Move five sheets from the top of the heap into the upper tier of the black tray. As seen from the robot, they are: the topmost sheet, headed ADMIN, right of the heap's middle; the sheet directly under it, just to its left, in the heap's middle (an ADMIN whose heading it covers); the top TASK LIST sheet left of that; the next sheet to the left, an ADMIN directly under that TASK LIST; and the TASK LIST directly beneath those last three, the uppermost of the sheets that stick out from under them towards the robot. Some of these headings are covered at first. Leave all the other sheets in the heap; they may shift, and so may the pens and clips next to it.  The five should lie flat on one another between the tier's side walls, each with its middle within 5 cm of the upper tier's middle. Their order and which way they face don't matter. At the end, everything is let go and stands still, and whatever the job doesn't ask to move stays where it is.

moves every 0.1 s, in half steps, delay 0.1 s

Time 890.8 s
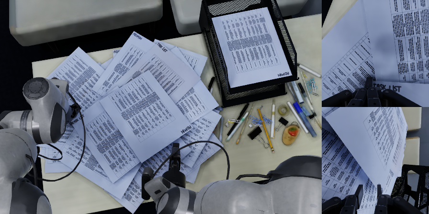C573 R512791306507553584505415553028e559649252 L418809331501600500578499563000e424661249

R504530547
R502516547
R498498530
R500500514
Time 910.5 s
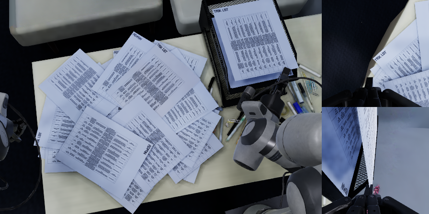C573 R603765365546508588498401510001e580647263 L387774309501600500578499563000e430646217

R500518500
R500514500496500499499
R501516496
R500512498496500499499
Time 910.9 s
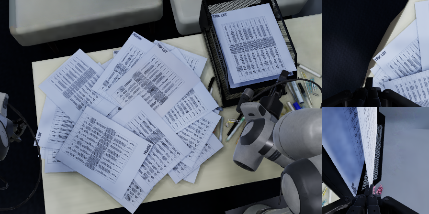C573 R603769365546511588497401514001e579648267 L387774309501600500578499563000e430646217

R500514500
R498510500
R500506500
hold
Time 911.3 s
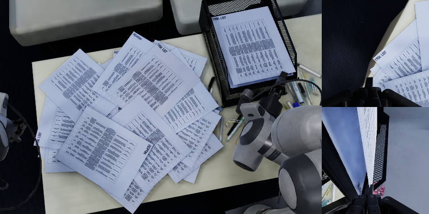C573 R603772365546512588496401515001e578649269 L387774309501600500578499563000e430646217

hold
hold
R498494500488502510517
R500490502475502521517
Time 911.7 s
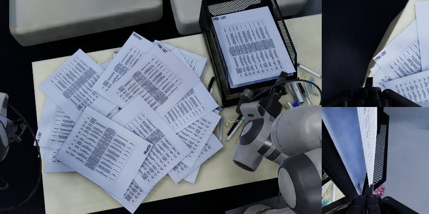C573 R603772365546514588498401516002e579649267 L387774309501600500578499563000e430646217

R506486503468504526514
R508496499470504524505
R504514486473502522500
R505512478473502522500
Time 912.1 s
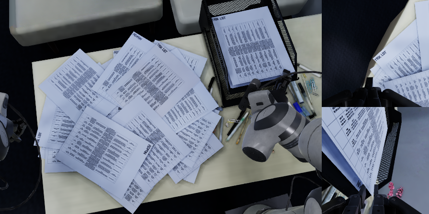C573 R603771364543539581515408536018e586645252 L387774309501600500578499563000e430646217

R498498455484504514510
R484490439493504505510
R479496449500502498508
R466498471500502498500
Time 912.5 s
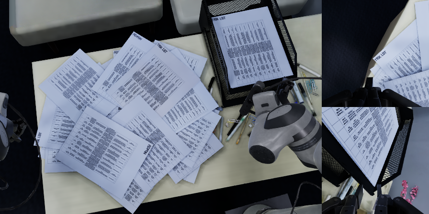C573 R602772355541551576524414545028e589644242 L387774309501600500578499563000e430646217

R445502486500504500500
R430506480498504502500
R437506475
R441504478498504500500
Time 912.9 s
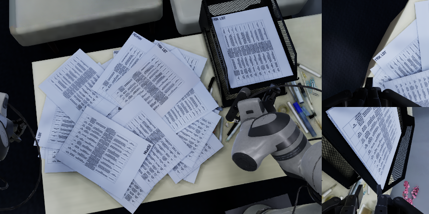C573 R590772351542551575525414545028e588644239 L387774309501600500578499563000e430646217

R435502477500506500500
R435506475
R437508475
R439508477498500500500
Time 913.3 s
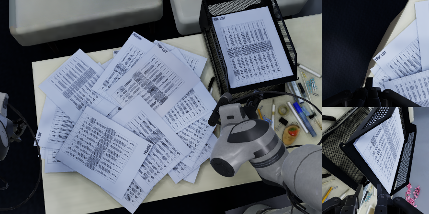C573 R577773346543552574526414545028e586644239 L387774309501600500578499563000e430646217

R439508477498498500500
R437510475498496500500
R441512474
R439510473500496500500
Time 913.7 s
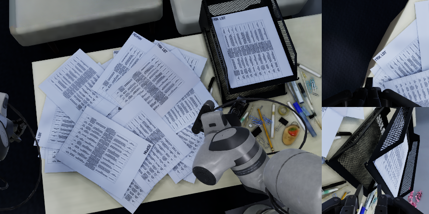C573 R564775341541553574525415546028e582644241 L387774309501600500578499563000e430646217

R437512473500494500500
R441512472500494500500
R444514470500492500500
R442514470500490500500
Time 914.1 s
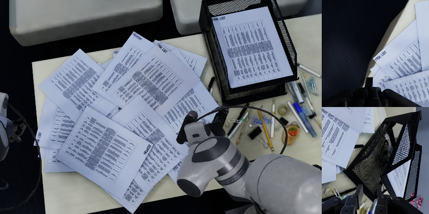C573 R551778335537553576523415548028e578644243 L387774309501600500578499563000e430646217

R444514470500490500500
R444514470500488500500 L524508516500492500500
R442516468500486500500 L548516529500484500500
R446516466500486500500 L559520537500482500500
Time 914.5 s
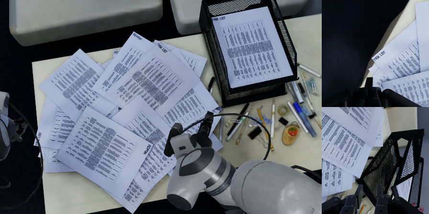C573 R538781329529553579518415550028e574645245 L390774311501600500575499566000e430646218

R446516466500486500500 L552518532500482502500
R444518466500484500500 L546516529500480502500
R446518466500484500500 L550518529500482502500
R448520466500480502500 L548522531500484502500
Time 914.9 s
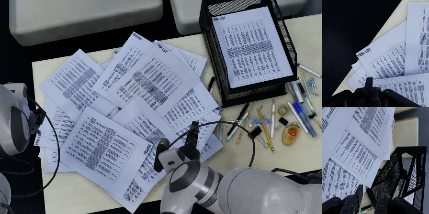C573 R527784321520553582512415552028e570646247 L402778317501600500566499576000e430647223

R446520466500478502500 L542524528500486502500
R448520464500478500500 L541524526502486502500
R449520463502478500500 L539528524502488500500
R444520464502476500500 L533530521500490500500
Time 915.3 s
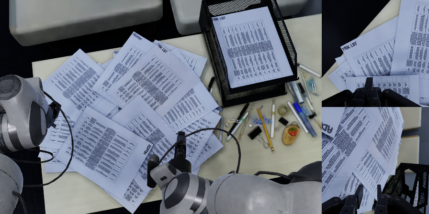C573 R515788314506554584503416554028e565647248 L411783323501600500557499582000e430649229

R449522463500476500500 L531532523500490502500
R448522464500478502500 L531534523500494502500
R448522464500476502500 L528534518500496502500
R452522465500478500500 L520534515500496500500
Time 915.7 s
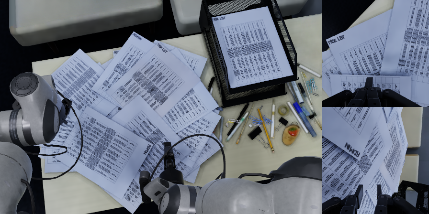C573 R504793306491554584494416553028e559648250 L419790327501600499552500585000e429652235

R473512480502488500500 L510520512
R476508484502490500500 L509518507
R476510483500488500500 L507516505
R474512482500488502500 L509522505
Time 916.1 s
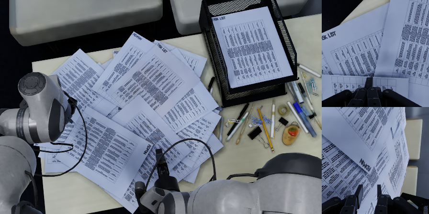C573 R498795301482553583488415552028e555650252 L421795329502600499551500586000e428654239

R480510487500492502500 L507518505
R483506490500492500500 L503512505
R485504490500494500500 L501508504502498502500
R489504492500494500500 L501510504
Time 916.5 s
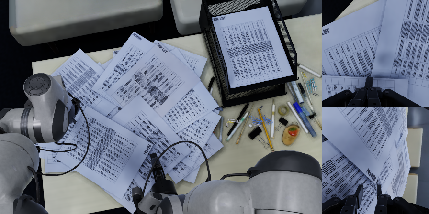C573 R494797298476553581485415551028e553651253 L423799330502600500551500586000e428656242

R489508490 L502510502
R489506490500494500500 L504510503
R489504492 L501508504
R494502497 L500504502
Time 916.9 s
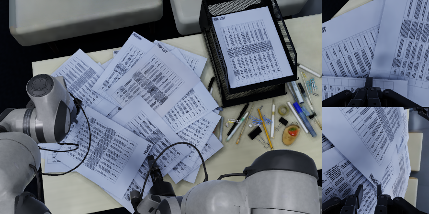C573 R491798296473553580483415550028e552652254 L424800330501600500551499586000e428656243

hold
hold
hold
hold
hold
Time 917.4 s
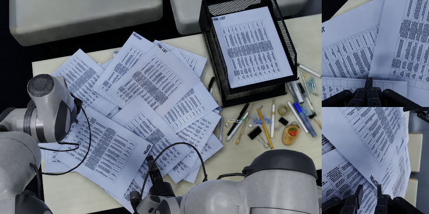C573 R491798296473553580482415550028e551652254 L424801330501600500551499586000e428657243

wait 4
L500506500
L500512500
L500514502
L500514502
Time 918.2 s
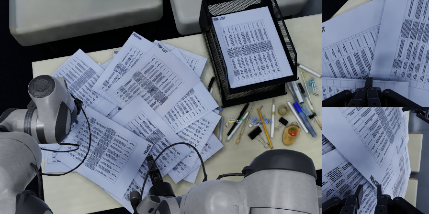C573 R491798296473553580483415550028e551652254 L424802330501600500551500586000e428657244

L500514502
L500512502
L502512502
L499510504
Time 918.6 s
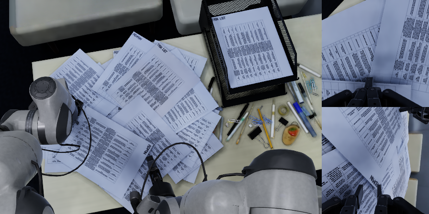C573 R491798296473553580483415550028e551652254 L424804330501600500551500586000e427658245

L499510504
L499512504
L500512502
L500512502
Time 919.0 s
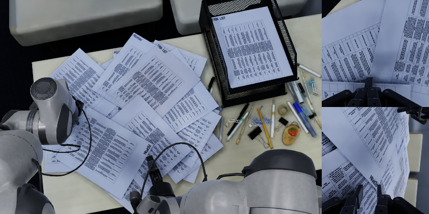C573 R491798296473553580483415550028e551652254 L424806330501600500551500586000e427659247

L500510502
L500510502
L500512502
L500512502
